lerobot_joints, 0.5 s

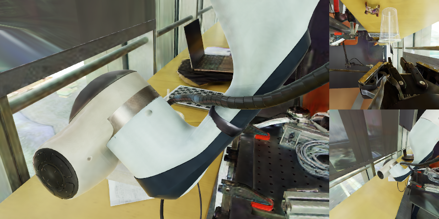R joints 61 55 -34 -101 -38 101 140, 544 62 186, 5 -97 -24, 100 5 1, 33. Camera 315 581 473, 32 -84 -44, -94 -35 0
{"j1.pos": 61.1, "j2.pos": 54.6, "j3.pos": -34.2, "j4.pos": -100.6, "j5.pos": -38.1, "j6.pos": 101.3, "j7.pos": 139.9, "grip.pos": 37}

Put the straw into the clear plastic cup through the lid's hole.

{"j1.pos": 60.9, "j2.pos": 54.8, "j3.pos": -33.8, "j4.pos": -100.0, "j5.pos": -37.6, "j6.pos": 99.7, "j7.pos": 139.9, "grip.pos": 37}
